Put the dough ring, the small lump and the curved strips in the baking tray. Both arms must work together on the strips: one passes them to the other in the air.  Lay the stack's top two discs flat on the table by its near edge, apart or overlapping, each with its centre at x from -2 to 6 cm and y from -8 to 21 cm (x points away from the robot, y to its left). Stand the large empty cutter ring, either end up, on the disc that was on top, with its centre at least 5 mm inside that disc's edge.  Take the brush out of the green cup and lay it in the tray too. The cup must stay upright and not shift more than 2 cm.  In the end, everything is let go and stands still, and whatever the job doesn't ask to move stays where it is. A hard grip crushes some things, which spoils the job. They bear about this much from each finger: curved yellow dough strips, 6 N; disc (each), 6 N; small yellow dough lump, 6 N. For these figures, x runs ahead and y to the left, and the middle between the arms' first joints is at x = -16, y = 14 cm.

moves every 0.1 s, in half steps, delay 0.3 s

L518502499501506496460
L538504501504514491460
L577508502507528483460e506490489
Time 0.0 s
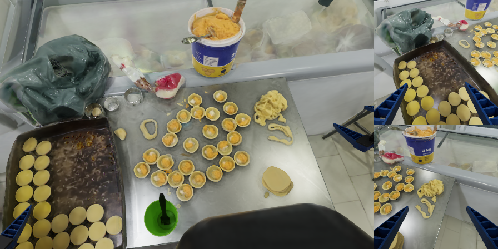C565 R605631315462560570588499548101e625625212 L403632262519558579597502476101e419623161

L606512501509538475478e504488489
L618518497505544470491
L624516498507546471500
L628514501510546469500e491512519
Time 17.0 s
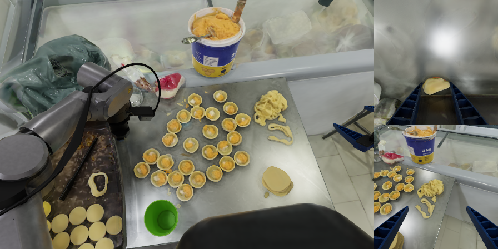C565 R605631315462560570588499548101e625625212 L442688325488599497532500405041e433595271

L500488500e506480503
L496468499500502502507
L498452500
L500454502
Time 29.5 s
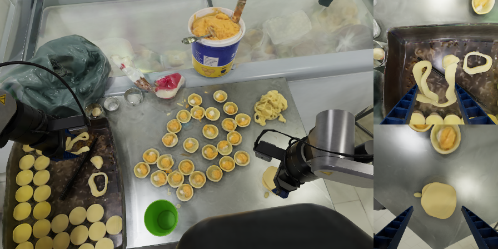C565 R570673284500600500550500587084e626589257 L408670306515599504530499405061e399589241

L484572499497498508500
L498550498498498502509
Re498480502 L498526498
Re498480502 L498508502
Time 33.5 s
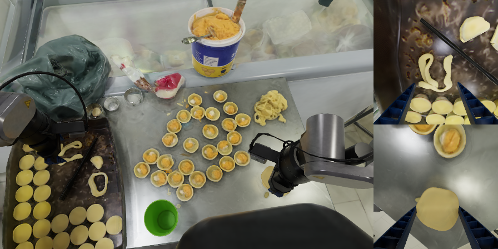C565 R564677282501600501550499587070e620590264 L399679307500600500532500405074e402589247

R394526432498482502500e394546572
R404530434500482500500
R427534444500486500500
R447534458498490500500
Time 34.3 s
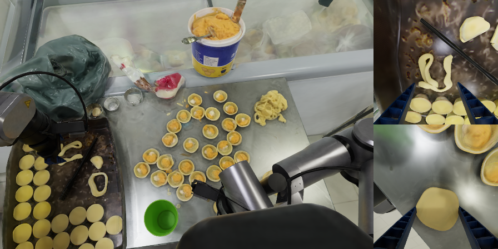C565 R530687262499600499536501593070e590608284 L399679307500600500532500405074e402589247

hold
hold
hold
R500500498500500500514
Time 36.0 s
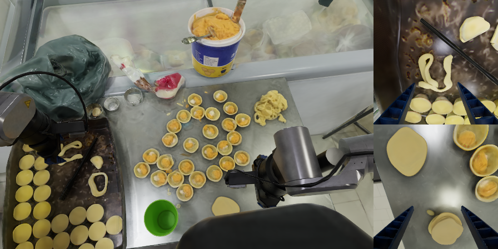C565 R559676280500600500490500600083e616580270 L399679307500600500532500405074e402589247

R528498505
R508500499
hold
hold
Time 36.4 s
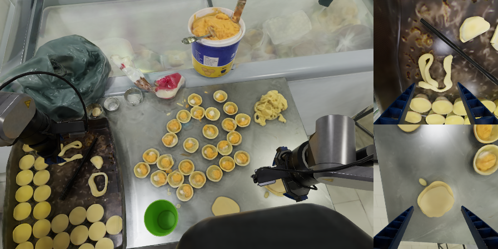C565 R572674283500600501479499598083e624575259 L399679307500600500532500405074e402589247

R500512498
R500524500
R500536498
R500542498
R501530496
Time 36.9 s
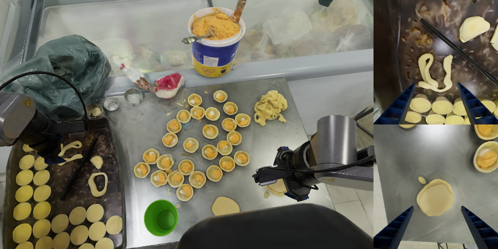C565 R572676284500600501479499598083e624576259 L399679307500600500532500405074e402589247

R501518494
R500508498498500502484
R500504498498500502484
R500500500500500500492
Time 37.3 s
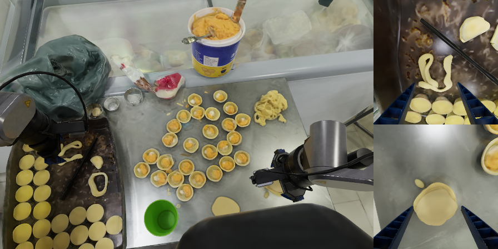C565 R572682284500600501479499598083e623578261 L399679307500600500532500405074e402589247

hold
R500490498
R500482498
R500474502
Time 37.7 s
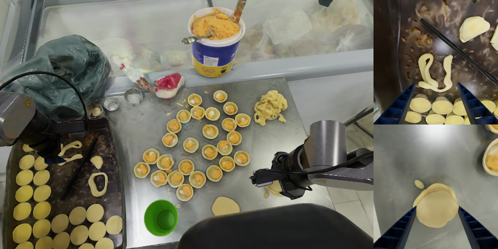C565 R572682284500600500479500598070e623578261 L399679307500600500532500405074e402589247

R500472502
R499482504
R499494504
hold
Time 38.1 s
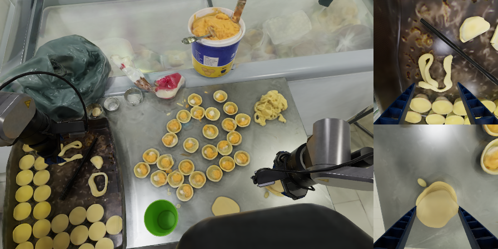C565 R572678283500600500479500598070e623577260 L399679307500600500532500405074e402589247

hold
R485500495500502500495 L511488504503496496500
R469500490500504500495 L521478508505490495500
R436502480500506500495 L556466518510480492500
R415504475500512500507 L589462526512472488500
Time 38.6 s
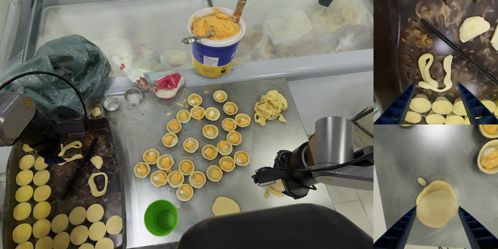C565 R571677283500600500481500598069e622577262 L399679307501600500533500406074e402589246

R410518468500510500500 L613464537515470484510
R419530465502510500500 L619470542515468484510
R443540465500506502500 L618478556515470484505
R467546470498502502500e469552525 L616484568515470486500
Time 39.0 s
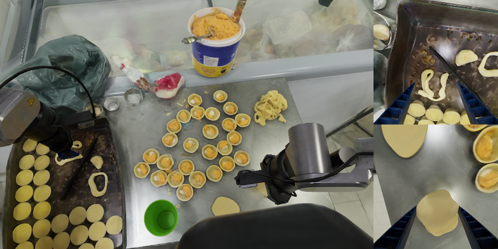C565 R557679279500600501491499600069e615582271 L415672312508599509552504415079e402586246

R489534482496502499509 L603492581515468486500
R496520489 L595500592515468484500e545536553
R498508498 L570512606515466484500e553548554
R500504498 L553522613515468484500
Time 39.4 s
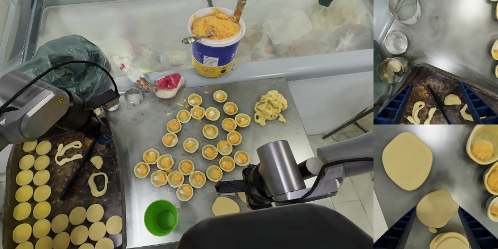C565 R549687274500600500494500600070e607589278 L438669325514596523572505431084e407587252

L526530614513466486500
L514532614513468486500
L505524586510476490500
L506518556505484493500
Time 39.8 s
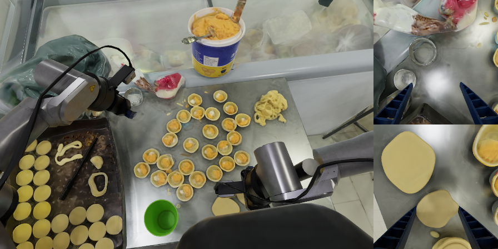C565 R549687274500600500494500600070e607591278 L449672348517591537587503451084e419595262

Re495490505 L503506527503492496500
Re495490505 L503502507
hold
hold
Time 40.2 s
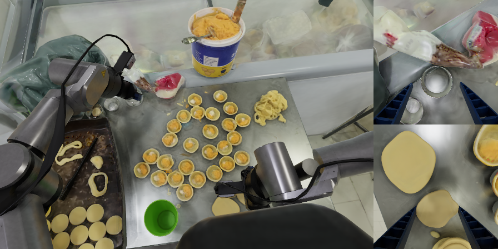C565 R549688273500600499494501600070e607591279 L450676361517589543593501462084e430600269

hold
hold
R500500498500500500514 L500514500
R498500500500500500514 L502526502
R498490500502500500508 L504542501
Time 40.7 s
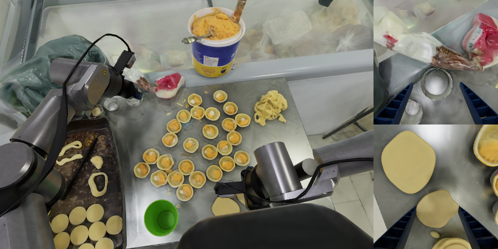C565 R549688274500600500494500600070e606590279 L450676361517588544593501463084e431601269

R500482502 L504550501
R512462523501510504500 L502538498
R523444543503520509500 L500522498
R541436568506532513500 L500506500500500498476
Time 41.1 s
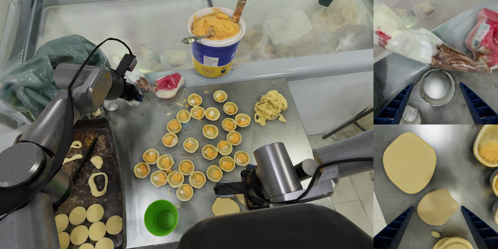C565 R548687273500600500494500600083e607589278 L450682362517588544593501462084e433603270

R554438583507540518500 L502504498500500498476
R574444586507546518500 L500500500500500500486
R587450583507548518500 L500500500500500500494
R590458575507546516500 L500494500500500500494
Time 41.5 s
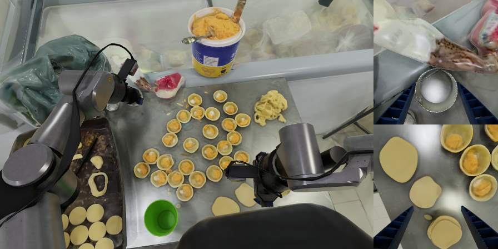C565 R554676282492600501510500599083e616580269 L450686362518588544593500462070e435606270

R589462569505544515500 L500488500500500500494
R566474548504532511500 L500466500500500502504
R549482535503522507500 L500448500
R522492514501510504500 L500448502
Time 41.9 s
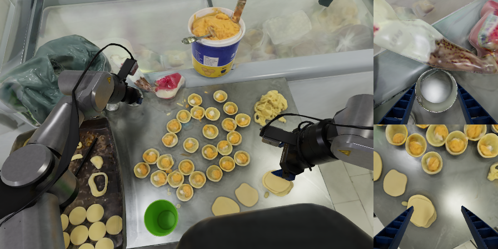C565 R572665299480597510544500590083e627572251 L451685362518588544593500463066e434605270

R511498506 L498462502
L498482500
L500492500
hold
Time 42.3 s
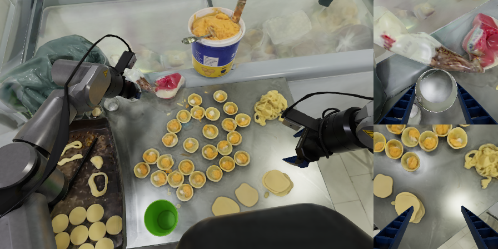C565 R578663304478596514553500585083e629570246 L450676362517588544593500463066e431601269

hold
hold
hold
hold
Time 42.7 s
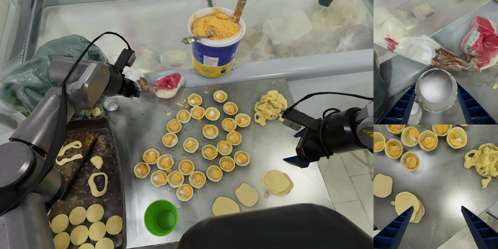C565 R578663304478597514553500585083e629570246 L451675362517588544593500463066e429600268

hold
L511500486500504500500
L524500470500508500500
L547504439500516500500
L568504417500524500500
L581504401498530500500
L581502399498528500500
L583502397500528500500e468508474
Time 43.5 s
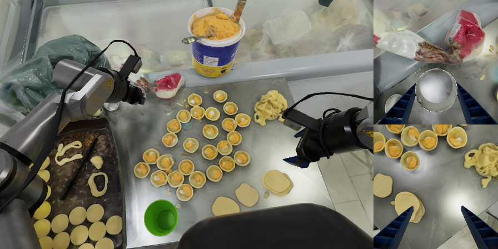C565 R578663304478597514553500585083e629570246 L460674351522588542588500453066e422598264

L583502397500530500500e476516477
L586502395500530498500
L583500397500528498500
L584502395498528500500
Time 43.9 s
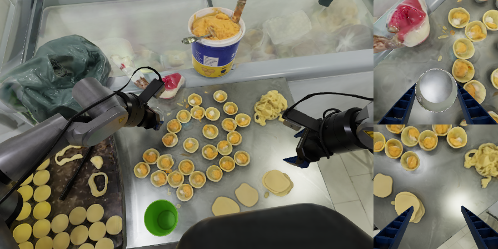C565 R578663304478597514553500585083e629570246 L477675330530589536577500436066e414597259

L584502395500530500500
L588500396500530500500e515532507
L588500396500530500500e524540512
L590498396498530498500
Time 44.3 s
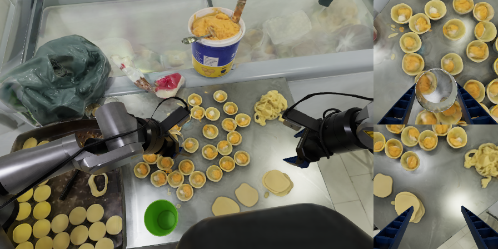C565 R578663304478597514553500585083e629570246 L494675309536588530562500422066e414600258

L588500396498530498500
L586500395500528500500
L586500394500530500500e564542526
L581508401500528498500e567548520
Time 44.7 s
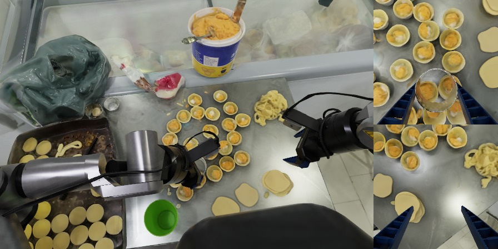C565 R578663304478597514553500585083e629570246 L511675287542588521545500411066e420606262

L575518410498524498500
L550536438498518500500
L529548463500510500500
L511540486
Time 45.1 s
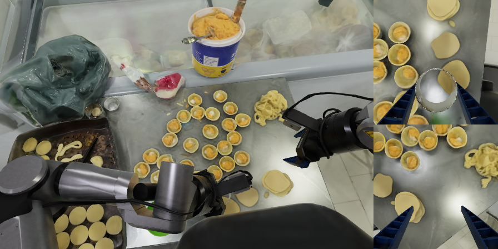C565 R578663304478597514553500585083e629570246 L528677268545588513527500404066e431613266

L506524491
L502510500
L502504498
hold
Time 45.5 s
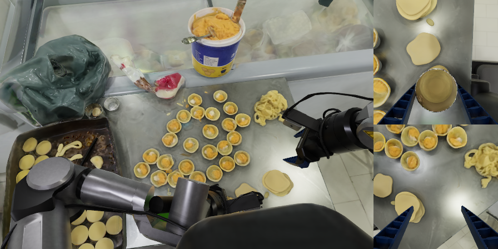C565 R578663304478597514553500585083e629570246 L531683263545588511523501403066e436618266

hold
L502500498498502500520
L502500498498502500520
L502494502500500500513
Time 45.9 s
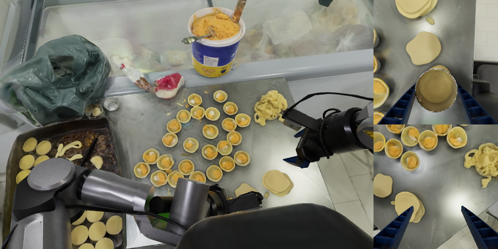C565 R578663304478597514553500585083e629570246 L531684263545588511523501403066e437618266

L500490500
L500468498
L500448498
L502448502
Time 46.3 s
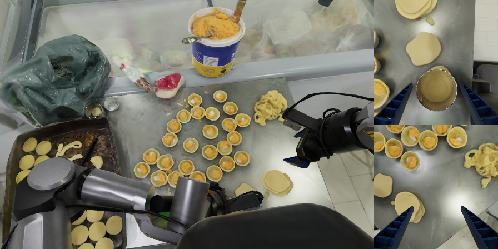C565 R578663304478597514553500585083e629570246 L531683263545588511523500403085e437617266

L500456502
L498476500e500472510
L500492502e499482506
hold
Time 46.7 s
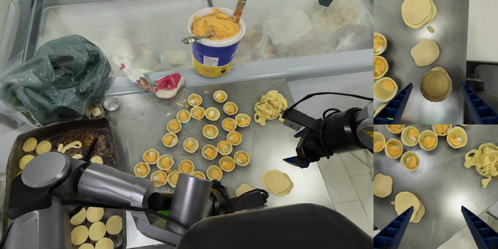C565 R578663304478597514553500585083e629570246 L531674263545588510523500403085e437613268

hold
hold
hold
hold
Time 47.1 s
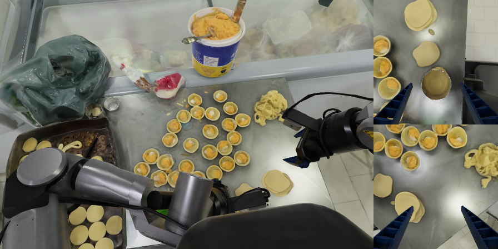C565 R578663304478597514553500585083e629570246 L532673263546588511523500403085e437611269

hold
hold
hold
hold
hold
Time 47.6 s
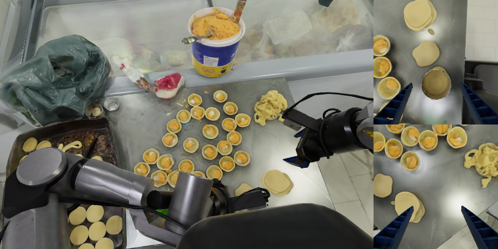C565 R578663304478597514553500585083e629570246 L531673263546588511522500403085e437611269

hold
hold
hold
hold
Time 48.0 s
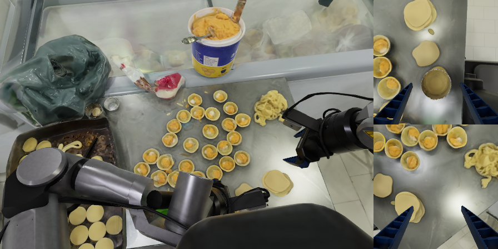C565 R578663304478597514553500585083e629570246 L531673263546588511522500403085e437611269

done
